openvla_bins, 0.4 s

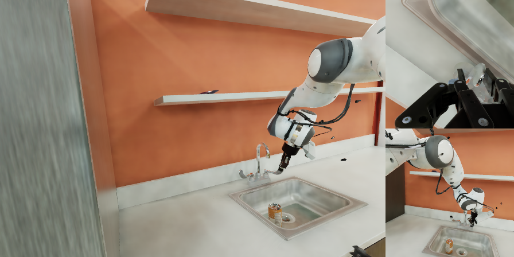R 483 212 1018, -10 84 54, -46 44 -77, 31. Camera 591, -6 -99 -13

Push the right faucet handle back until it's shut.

136 125 148 131 98 98 93
